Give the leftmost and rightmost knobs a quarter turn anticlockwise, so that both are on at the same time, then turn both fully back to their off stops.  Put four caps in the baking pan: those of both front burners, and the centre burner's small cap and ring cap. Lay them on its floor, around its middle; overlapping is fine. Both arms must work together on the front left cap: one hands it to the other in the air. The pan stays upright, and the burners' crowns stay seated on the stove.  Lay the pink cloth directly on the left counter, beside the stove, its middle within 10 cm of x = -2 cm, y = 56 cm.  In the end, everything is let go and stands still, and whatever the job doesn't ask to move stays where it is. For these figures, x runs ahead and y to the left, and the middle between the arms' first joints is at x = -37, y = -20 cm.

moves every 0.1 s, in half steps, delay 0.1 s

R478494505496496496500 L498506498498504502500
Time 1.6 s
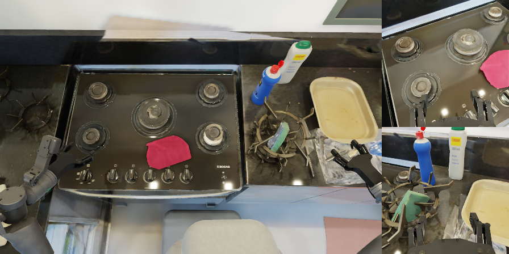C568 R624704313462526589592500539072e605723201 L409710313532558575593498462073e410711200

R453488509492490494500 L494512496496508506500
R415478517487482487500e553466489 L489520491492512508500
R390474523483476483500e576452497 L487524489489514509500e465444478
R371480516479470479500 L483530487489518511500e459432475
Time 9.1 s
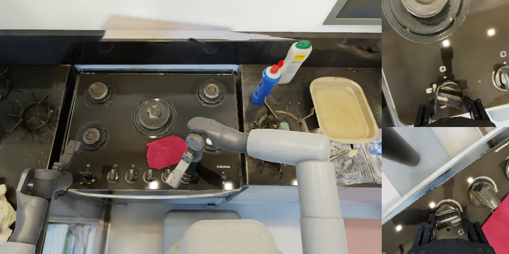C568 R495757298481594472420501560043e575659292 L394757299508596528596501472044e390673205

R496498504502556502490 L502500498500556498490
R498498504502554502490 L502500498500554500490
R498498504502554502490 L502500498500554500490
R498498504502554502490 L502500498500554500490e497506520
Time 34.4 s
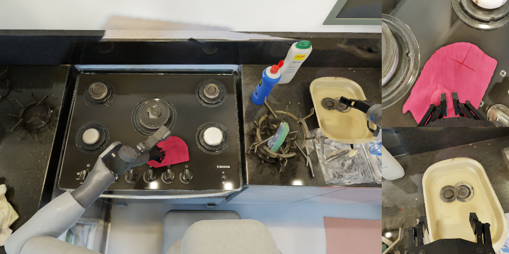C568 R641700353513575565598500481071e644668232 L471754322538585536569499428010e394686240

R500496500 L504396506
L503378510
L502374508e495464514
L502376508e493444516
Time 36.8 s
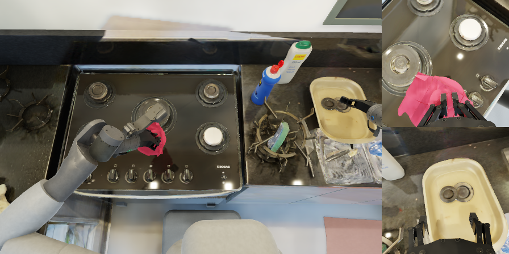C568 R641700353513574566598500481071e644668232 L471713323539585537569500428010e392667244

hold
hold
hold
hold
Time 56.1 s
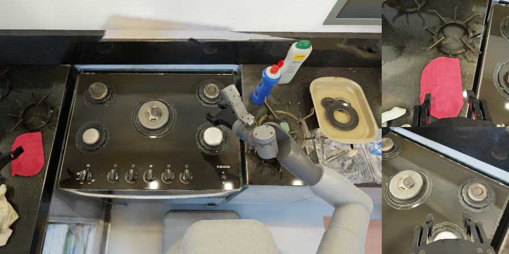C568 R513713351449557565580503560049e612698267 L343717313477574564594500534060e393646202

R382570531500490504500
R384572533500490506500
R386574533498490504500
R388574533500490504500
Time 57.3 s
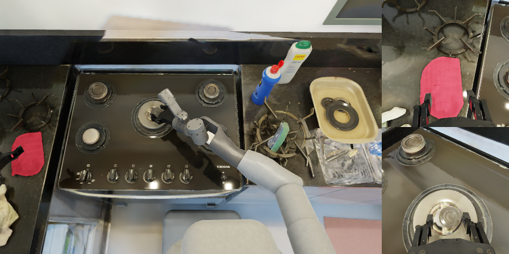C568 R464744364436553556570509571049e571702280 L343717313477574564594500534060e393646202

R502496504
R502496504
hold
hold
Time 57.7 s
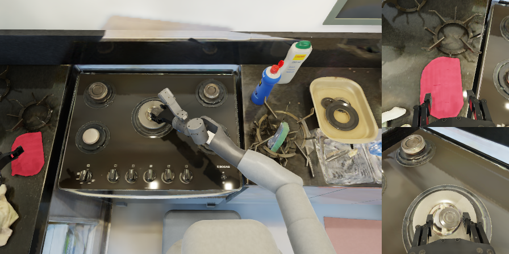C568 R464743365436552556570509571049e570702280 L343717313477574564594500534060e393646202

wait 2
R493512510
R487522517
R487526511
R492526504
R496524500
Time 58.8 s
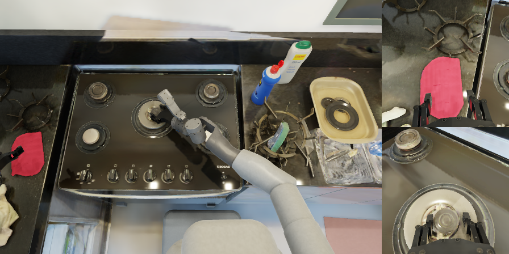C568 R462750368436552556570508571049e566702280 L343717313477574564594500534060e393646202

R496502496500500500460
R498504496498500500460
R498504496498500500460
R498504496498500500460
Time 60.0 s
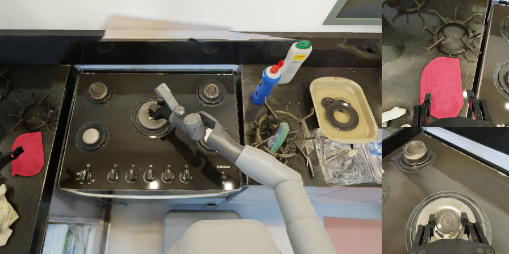C568 R461738366436553555569509571042e569698282 L343717313477574564594500534060e393646202

R504494506
R504494506
R504494506
R504494504
R502498502
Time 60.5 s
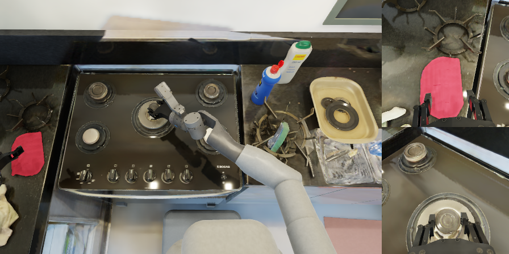C568 R462737367436553556570509571042e570698282 L343717313477574564594500534060e393646202

hold
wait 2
R523484489
R547470479500502498490
R580454465500506496490
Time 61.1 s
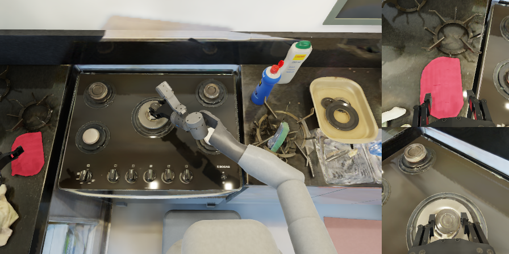C568 R466734365437553557570508570042e575699282 L343717313477574564594500534060e393646202

R595444452500508494490
R603434446500508496490
R604432444500506496490
R605434446500506496490e575518460
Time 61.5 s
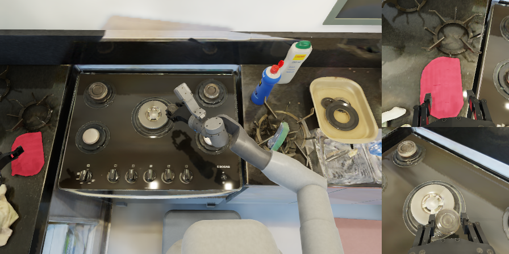C568 R487721356443556560575505566042e592701277 L343717313477574564594500534060e393646202

R607434448500508494490e571512458
R609438451498508496490
R613436455500508496490
R620444463502508494490
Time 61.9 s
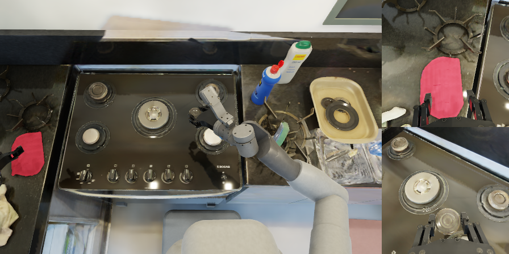C568 R509709346449559562579503562042e608700269 L343717313477574564594500534060e393646202

R624452469502508494490e599448454
R633462480498518494490e601436448
R639464490496526494490
R638474498496526496490
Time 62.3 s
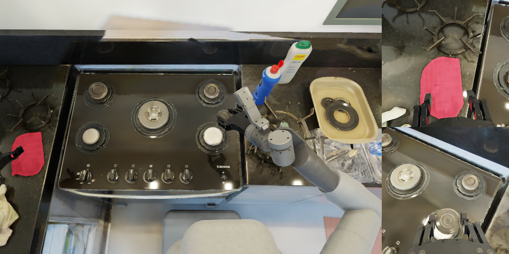C568 R535701341458562566585501553042e625691259 L343717313477574564594500534060e393646202

R640482504496528498490
R640496510494528498490e561442426
R641502515494528498490e552442429
R643504517492530498490
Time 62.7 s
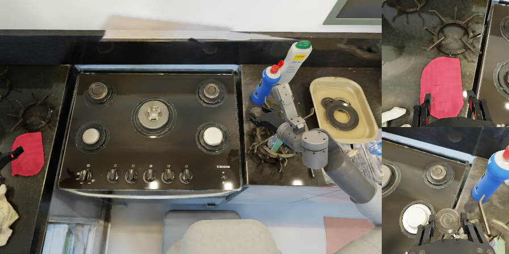C568 R562698343472564571593502536042e637681246 L343717313477574564594500534060e393646202

R641506517492530498490
R639506518494528498490
R641506519492528498490
R643506517492528498490
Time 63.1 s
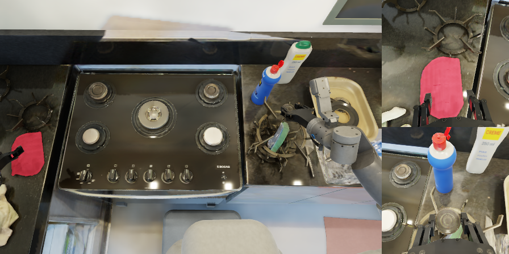C568 R590698346487568572599502516042e643673235 L343717313477574564594500534060e393646202

R641506517492528500490
R641508517492528498490
R639510516494526498490
R637520516494528500490
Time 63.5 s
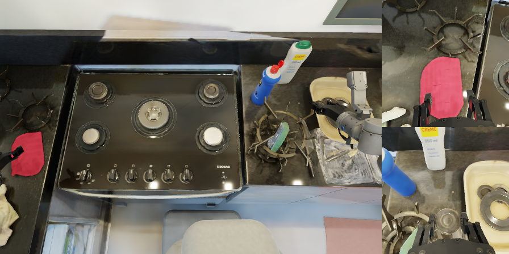C568 R618699350501571570600501498042e644668231 L343717313477574564594500534060e393646202

R637532516492530500490
R623560517492526500490
R607582519494520500490
R581612513496514502490
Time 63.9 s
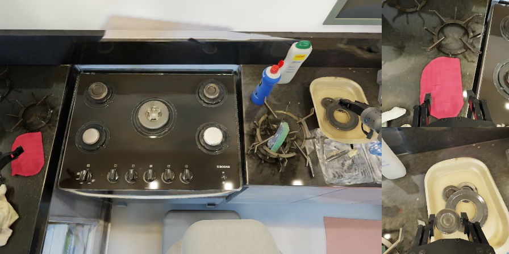C568 R644708354514573567598499480042e644670231 L343717313477574564594500534060e393646202

R563628512498512502490
R544624507496508502490
R532608504496506502490
R520574501
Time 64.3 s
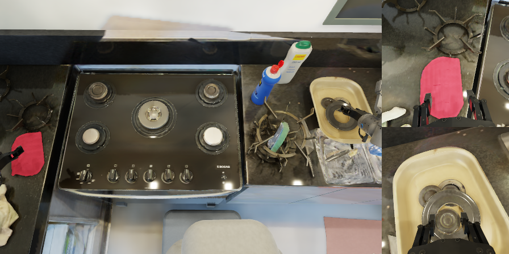C568 R654729357518573566596500473042e643675233 L343717313477574564594500534060e393646202

R508554498
R500538498
R496536498
R496524496e496518502
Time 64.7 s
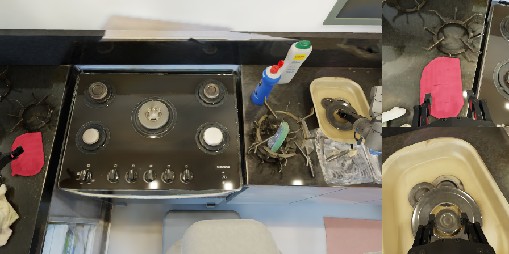C568 R656737357519574565596500473042e642678234 L343717313477574564594500534060e393646202

R498514498e496514500
R498508498
R498506498
R496506498
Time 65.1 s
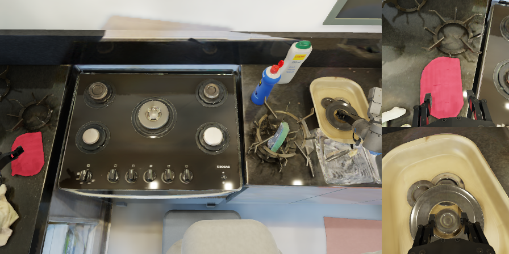C568 R656738357519574565596500472042e641679234 L343717313477574564594500534060e393646202

R496506498
R498504498
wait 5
R500500500500500500514
R500500500500500500512
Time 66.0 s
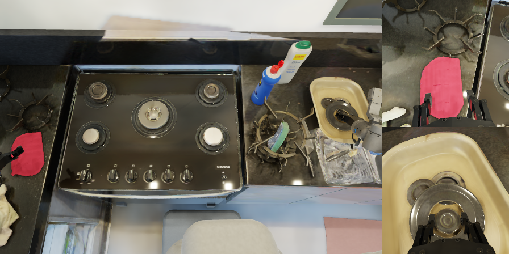C568 R655739357518574565596500473043e641679234 L343717313477574564594500534060e393646202

R500500500500500500511
hold
hold
hold
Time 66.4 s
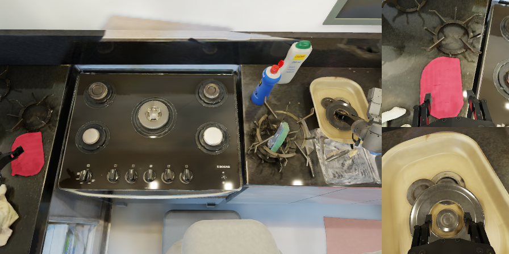C568 R655739357518574565596500473053e642679234 L343717313477574564594500534060e393646202

hold
R500480500
R500462500
R501428490500500498519
R497410478502500498519
R496394468502500498513
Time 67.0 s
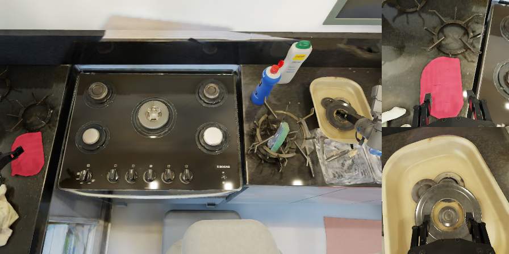C568 R654728354517575564596501473069e643674231 L343717313477574564594500534060e393646202

R495396458
R496414466
R500438474
R501470486
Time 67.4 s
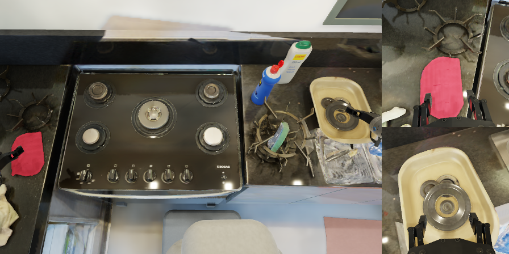C568 R652712347517575564596501473071e645664225 L343717313477574564594500534060e393646202

R504486496
R502496500
R502496500
R502496500
R502496500
R502496500
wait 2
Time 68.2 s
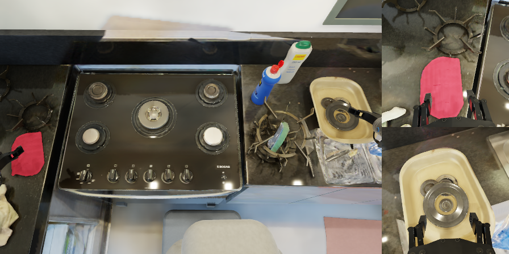C568 R653710347518575564596500473071e645662224 L343717313477574564594500534060e393646202

hold
hold
hold
hold
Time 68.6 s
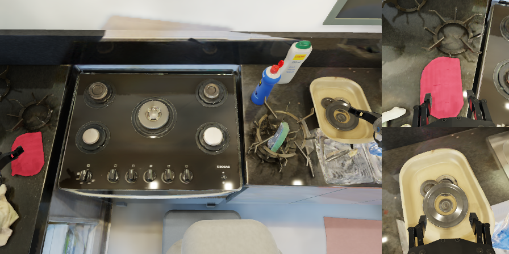C568 R653710347518574564596500473071e645662224 L343717313477574564594500534060e393646202

hold
hold
hold
hold
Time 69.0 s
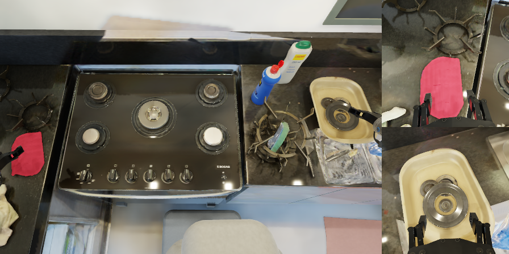C568 R653710347518574564596500473071e645662224 L343717313477574564594500534060e393646202

hold
hold
hold
hold
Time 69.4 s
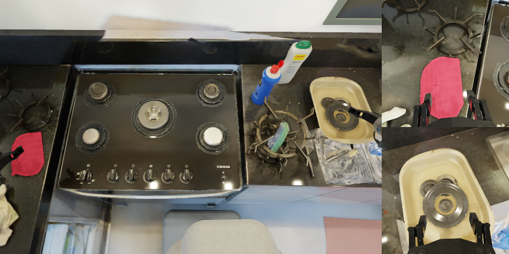C568 R653710347518574564596500473071e645662224 L343717313477574564594500534060e393646202

done
